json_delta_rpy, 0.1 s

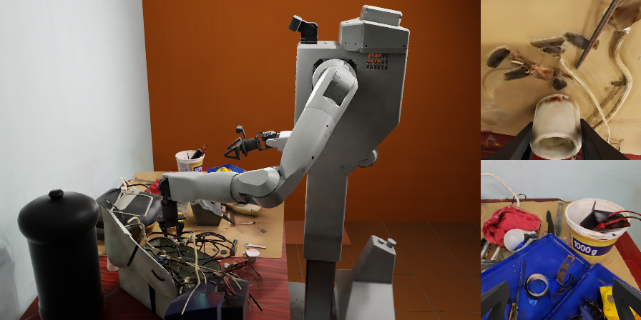R 453 -255 185, 94 -2 -33, -1 -100 3, 89. L 561 340 30, -10 19 -98, -89 -45 1, 38. Camera 90 1793 901, 14 -93 -34, -99 -15 0

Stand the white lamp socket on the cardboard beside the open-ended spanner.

{"left": {"position": {"x": 0.8, "y": -0.8, "z": 5.8}, "rotation": {"roll": 0.1, "pitch": -0.2, "yaw": 0.1}, "grip": 0.29}}
